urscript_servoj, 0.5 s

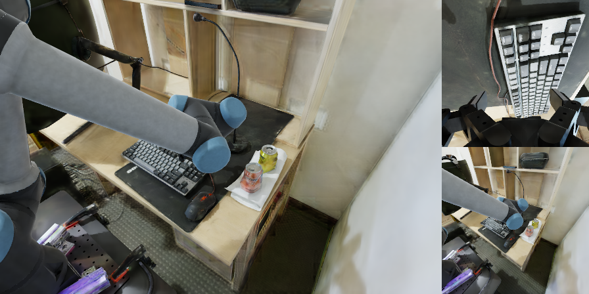R joints -215 -69 109 -107 -62 54, 523 -57 109, -1 58 -81, -100 6 6, 85. Camera 105 -479 649, 62 43 -66, 58 -81 1
servoj([-3.7471, -1.2013, 1.8989, -1.8726, -1.0825, 0.9437])
rq_move(1)

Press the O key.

servoj([-3.4988, -1.3185, 2.1537, -2.2760, -1.2472, 1.1864])
